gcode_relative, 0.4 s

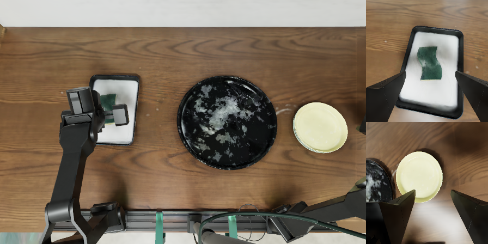R 261 -515 152, 35 20 -91, -32 -89 -32, 60. L 329 307 130, 57 11 -82, 14 -99 -3, 85. Camera 31 39 910, 32 1 -95, 1 -100 0

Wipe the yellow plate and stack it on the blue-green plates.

M2
